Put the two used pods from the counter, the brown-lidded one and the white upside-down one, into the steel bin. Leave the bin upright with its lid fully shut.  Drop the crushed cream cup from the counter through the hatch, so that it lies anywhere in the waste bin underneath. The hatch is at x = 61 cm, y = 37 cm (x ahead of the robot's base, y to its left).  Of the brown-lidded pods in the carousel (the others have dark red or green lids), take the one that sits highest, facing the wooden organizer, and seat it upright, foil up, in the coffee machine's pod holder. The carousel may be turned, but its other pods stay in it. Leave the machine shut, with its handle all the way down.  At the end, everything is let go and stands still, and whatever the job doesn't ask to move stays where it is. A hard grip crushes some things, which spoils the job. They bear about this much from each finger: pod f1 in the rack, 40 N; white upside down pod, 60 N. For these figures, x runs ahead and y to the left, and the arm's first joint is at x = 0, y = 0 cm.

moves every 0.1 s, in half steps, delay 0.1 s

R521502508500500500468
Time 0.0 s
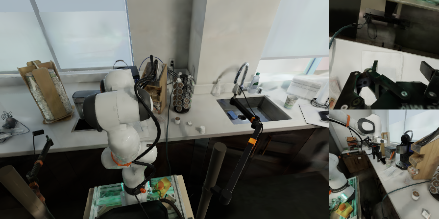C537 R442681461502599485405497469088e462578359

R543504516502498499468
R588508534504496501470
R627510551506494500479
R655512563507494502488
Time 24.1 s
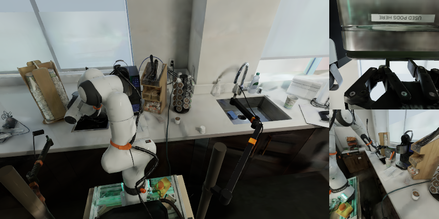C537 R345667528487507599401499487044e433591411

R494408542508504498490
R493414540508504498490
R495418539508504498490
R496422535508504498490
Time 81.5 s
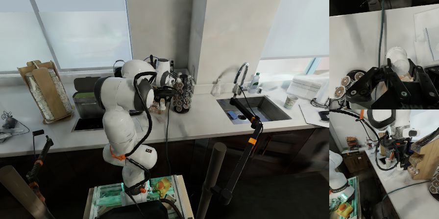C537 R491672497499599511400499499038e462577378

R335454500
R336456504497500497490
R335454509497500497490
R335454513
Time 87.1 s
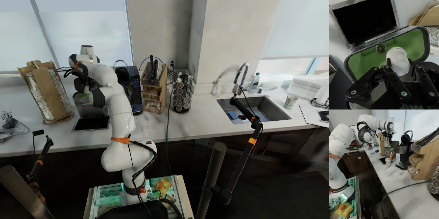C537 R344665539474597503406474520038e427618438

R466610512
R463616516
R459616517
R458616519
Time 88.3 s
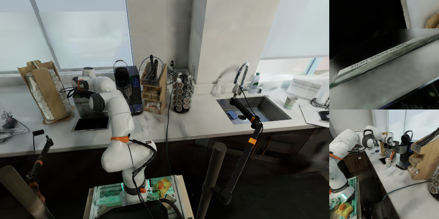C537 R335705538474597500406474521038e423629442

R475532527509500501490
R477520526509500501490
R480510525509500501515
R482508524508500500515
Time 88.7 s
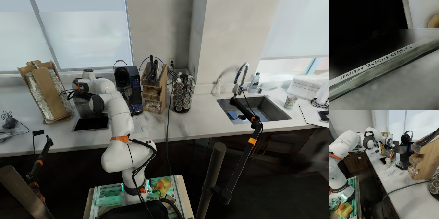C537 R334709539473596501406474521038e422631442

R484508524508500500515
R484508524508500500509
R484506522507502502500
R486498521505502503500
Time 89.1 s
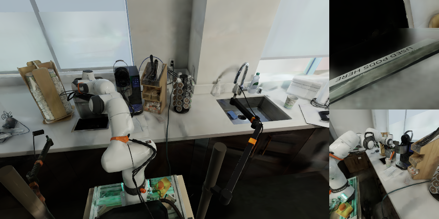C537 R333710539474597502405475520053e422633442

R491490519
R498484513
R502486506
R504492499
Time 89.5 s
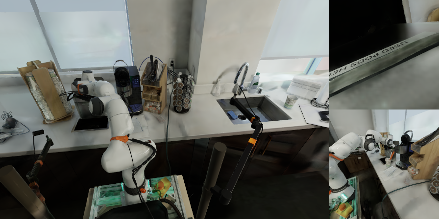C537 R331711542473596504406473520053e420636443

R505498494
R504502493
R504502493
R504502493
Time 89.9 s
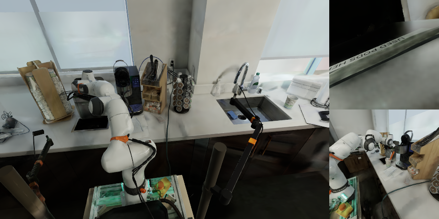C537 R331710543473596505406472520053e420636443

R502500493
R503500495
hold
hold
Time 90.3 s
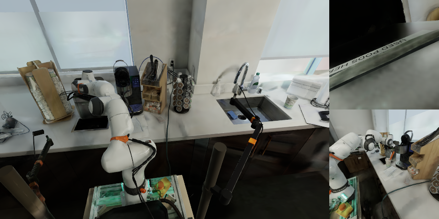C537 R332710542473596504406473520053e420635443

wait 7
R507476496
R513454496
R525414492
R534384489
R541364485
R545358482
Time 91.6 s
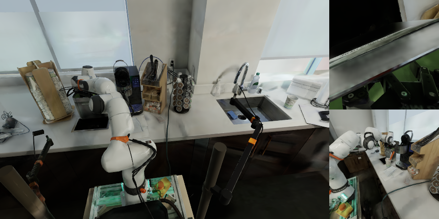C537 R334702542473596504406473520053e422632442

R544360480
R540364481
R533378484508474493530
R522390489519450488530
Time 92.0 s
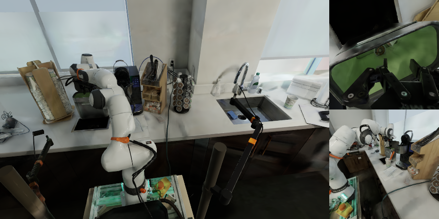C537 R340679541474596505406474520053e426621439

R508412500533422479528
R500430508542404473519
R493444512547394469511
R490448514548390466500
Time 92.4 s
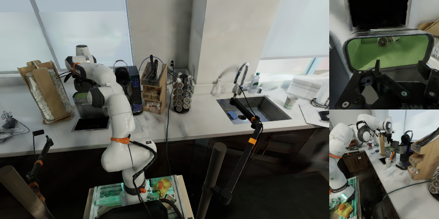C537 R344663539482598511403484481081e426616436

R492448515550388466500
R493444517553386467500
R496444514553384467500
R500446508552384465500
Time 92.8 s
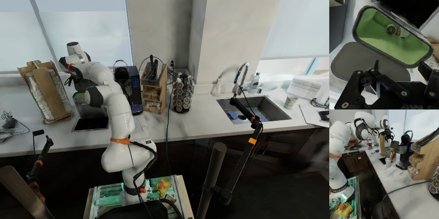C537 R342656541487596524422505437082e425612433

R503460524547396469500
R503476543543408470500
R499496565535428477500
R492512582528442483500
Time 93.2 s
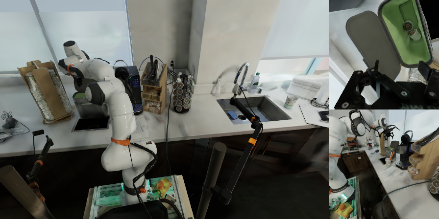C537 R342648544485591540471534411082e430605429

R482520593522452489500
R473522604521458494500
R468518602518464497500
R465514597516470499500
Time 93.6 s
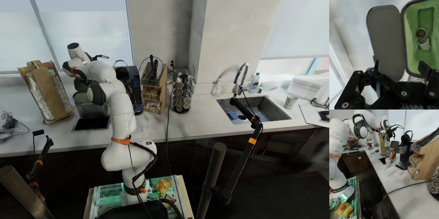C537 R343651554484589544495543410082e429610433

R465506571513478500500
R470502547511486501500
R478512530507492502500e472546513
R484522522506494500500
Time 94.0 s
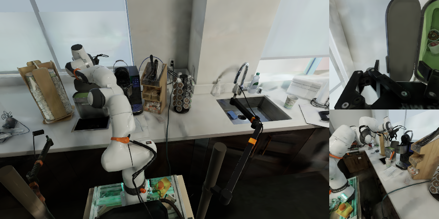C537 R341653561480587545502547412082e425620438

R487536519506494500500
R485546519507494502500
R484550517507494502500
R486548517505496503500
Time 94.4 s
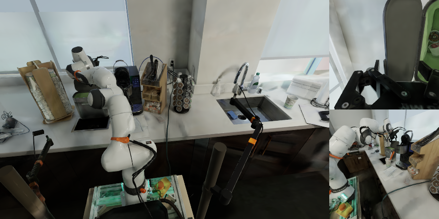C537 R340659562481587545504547412082e424621438

R490532516506496505500
R493516517506498505500
R494500500506498505500
R495490483506498505500
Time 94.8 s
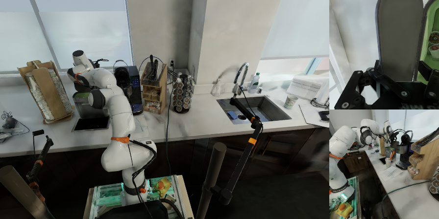C537 R340664563480587545505547412082e425621439

R497486463506498505500
R502482445
R507480429
R512480417
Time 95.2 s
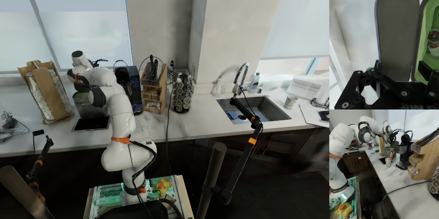C537 R339662559479586547505549413082e428615436

R523478411509500501464
R531474411516502504464
R536494414529506506466
R541516414539508505476
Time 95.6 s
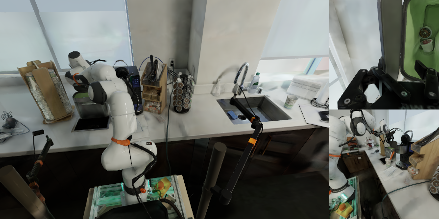C537 R339658549478584550504552415067e433603428

R539538421541508504485
R536550426537506505494
R528544435531504507500
R522532443528502508500
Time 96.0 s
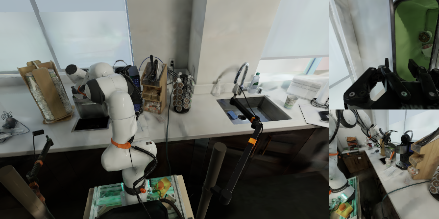C537 R343664540480572567500568427047e436593418

R518502442517502509500
R515478439512502511500
R513458421499522523500
R514452404490540536500
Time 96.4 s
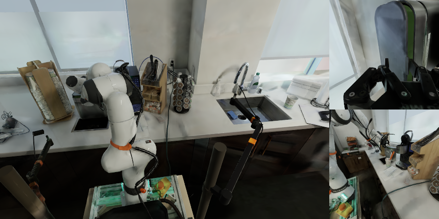C537 R346669532481566573495573432047e437589412

R513458406486544538500
R514470416485542534500
R512482442490528522500
R508490466493516512500
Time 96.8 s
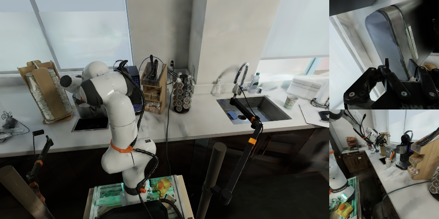C537 R348663521484566573469567432047e440584403

R503496482496508507500
R498498492497504505500
R494496495
R494494495
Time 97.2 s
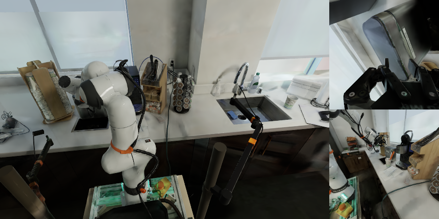C537 R349663518485567573463565433047e441583400

R493494496
R495494497
R496494499
hold
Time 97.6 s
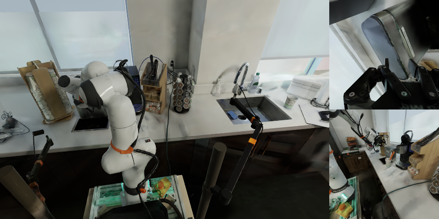C537 R348663517485567572462564433047e441583400

hold
hold
hold
hold
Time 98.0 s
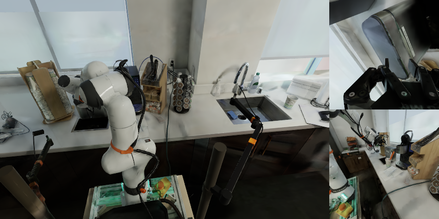C537 R349662517485567572462564433047e441583399

hold
R520494498499498496522
R542486493498498494522
R587468484497500490520
R628454473496500487511
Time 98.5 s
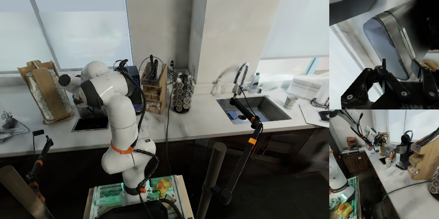C537 R350662518485568572463564433057e441583399

R661444465495500485500
R678438458497500484500
R684438452497500482500
R682442446497500482500
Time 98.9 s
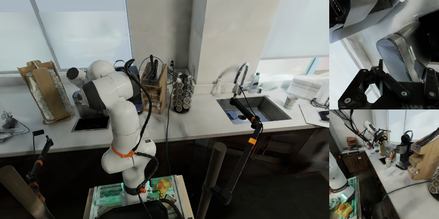C537 R371653516491571570466564431069e450579386

R681446449496500480500
R678448454496500480500
R677452465494500479500
R676454473494498479500
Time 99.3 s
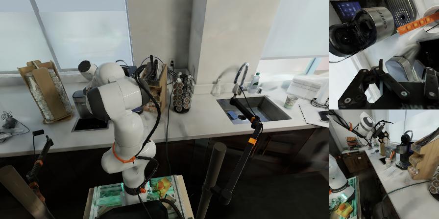C537 R398644511498573568471565430069e461577371

R674456487492498475500
R673458497492498475500
R670460509494500473500
R670460517493500471500
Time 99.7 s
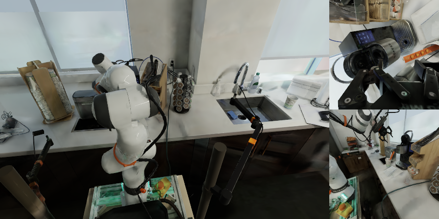C537 R425637510507576565479565427069e469579361

R670458523493500469500
R672452529493500469500
R673454539494502468500
R674456549494502468500
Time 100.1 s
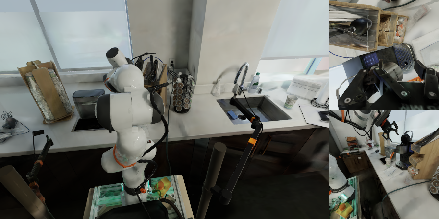C537 R451633511516578561486563423069e472580358

R672470564497502470500
R671484580495502470500
R664504600496502472500
R657516617499502475500
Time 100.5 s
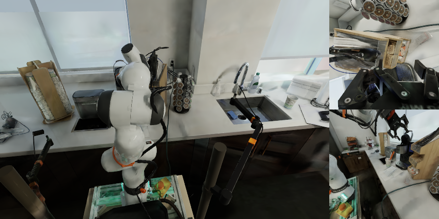C537 R476631516525578557492561421069e472579361

R651526632501500477500
R647532639502500479500
R635532634500500481500
R625528629501500483500
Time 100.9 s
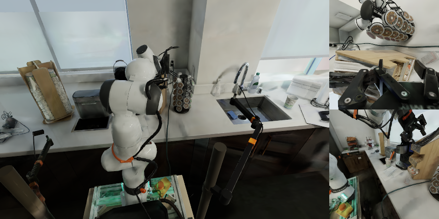C537 R498636529531577555496559420069e469578376

R598516610502500485500
R576508592504500486500
R548496567505498488500
R529490548505498490500
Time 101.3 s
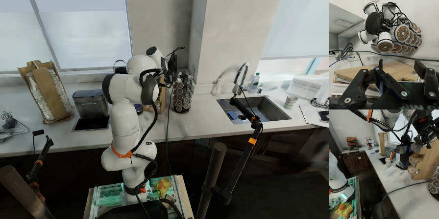C537 R511641540535577554498558419069e466579390

R519486534506498494500
R515486527505498494500
R514488525505498496500
R513490523505500494500
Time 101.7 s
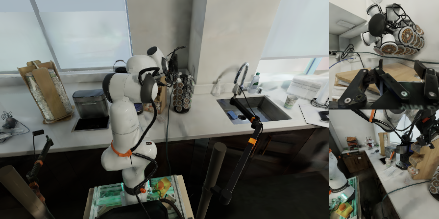C537 R513641542536576554499558419069e465580394

R511494522505500496500
R507498517
R501500510
R497500505
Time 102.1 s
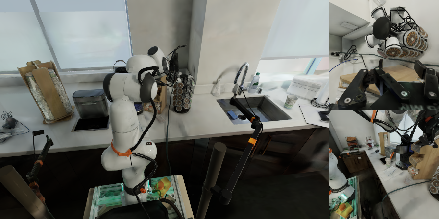C537 R515640545537574556501560420069e465580395

R496498501
R497496497
R499498496
R499498496
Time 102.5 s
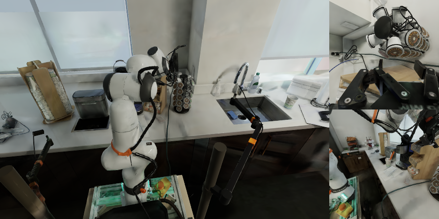C537 R514640546537574556501560420069e464580396

R498500494
R498500494
R498500494
R498500494
R496500495
R502512506
R509524516
R515538529
R523550541
R524548543
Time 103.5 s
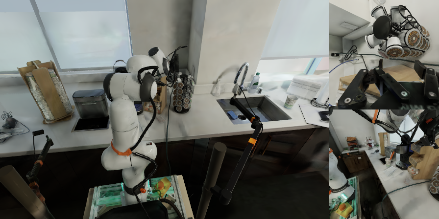C537 R515642547536575556499560420069e464581398

R523540541498498494500
R520528538498498494500
R517520535498496494500
R514516533499496496500
